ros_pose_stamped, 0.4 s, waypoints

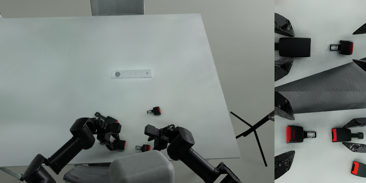R 355 -67 38, 0 48 -88, 98 -19 -10, 75. L 386 109 16, -19 -44 -88, -97 20 11, 49. Camera 21 8 1271, 50 -2 -87, -4 -100 0
right_pose: {position: {x: 0.3549, y: -0.0675, z: 0.0384}, orientation: {x: -0.755, y: -0.608, z: -0.154, w: 0.193}}
right_gripper: {position: 0.0754}
left_pose: {position: {x: 0.3858, y: 0.1091, z: 0.0162}, orientation: {x: 0.624, y: -0.741, z: 0.113, w: 0.222}}
left_gripper: {position: 0.0493}

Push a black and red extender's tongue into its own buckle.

right_pose: {position: {x: 0.3522, y: -0.0759, z: 0.0401}, orientation: {x: -0.754, y: -0.608, z: -0.153, w: 0.194}}
right_gripper: {position: 0.0757}
left_pose: {position: {x: 0.3857, y: 0.1091, z: 0.0163}, orientation: {x: 0.623, y: -0.741, z: 0.113, w: 0.222}}
left_gripper: {position: 0.0066}
